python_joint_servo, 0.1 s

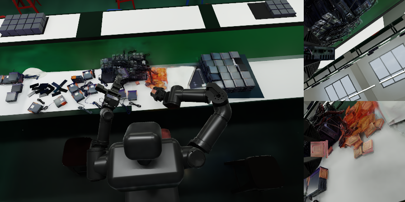R joints 68 -138 -58 -115 93 -28 28, 546 -78 119, 68 33 -65, -70 55 -45, 28. L joints -19 14 -10 -107 80 15 32, 649 166 205, 97 -19 -11, -1 -53 85, 28. Camera -140 -38 1232, 48 -2 -88, -8 -100 -2
right.servo_j([1.182, -2.413, -1.012, -1.999, 1.615, -0.488, 0.493])
right.gripper.move(0.028)
left.servo_j([-0.325, 0.249, -0.171, -1.874, 1.395, 0.256, 0.563])
left.gripper.move(0.028)

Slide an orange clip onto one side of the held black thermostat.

right.servo_j([1.173, -2.410, -1.004, -2.040, 1.662, -0.479, 0.516])
right.gripper.move(0.000)
left.servo_j([-0.322, 0.254, -0.192, -1.900, 1.450, 0.212, 0.598])
left.gripper.move(0.000)
